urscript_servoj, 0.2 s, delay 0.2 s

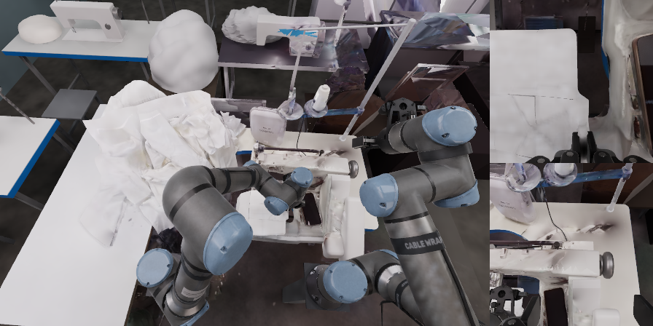R joints -71 -54 -111 -79 81 15, 374 -359 551, 48 0 -88, 3 -100 1, 88. L joints -133 -115 -111 -44 90 -43, 314 -166 121, 0 1 -100, 0 -100 -1, 9. Camera -93 11 1160, 52 3 -85, 7 -100 1
servoj([-1.2419, -0.9346, -1.9323, -1.3704, 1.4205, 0.2590]) # right
rq_move(0) # right
servoj([-2.3193, -2.0148, -1.9403, -0.7639, 1.5722, -0.7524]) # left
rq_move(228) # left

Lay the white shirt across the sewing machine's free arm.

servoj([-2.3895, -2.1673, -1.8785, -0.6722, 1.5711, -0.8254]) # left
rq_move(255) # left
